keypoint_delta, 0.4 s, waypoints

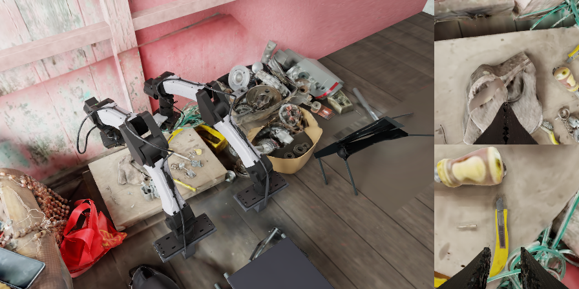R -212 1002 1005, -5 100 -7, -88 -1 48, 30. L -364 935 863, 7 93 35, 91 -20 36, 0. Camera 1064, 0 74 68, 100 0 0

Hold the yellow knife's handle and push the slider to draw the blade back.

R498503495502499501509501496 L501501499500500498500500498
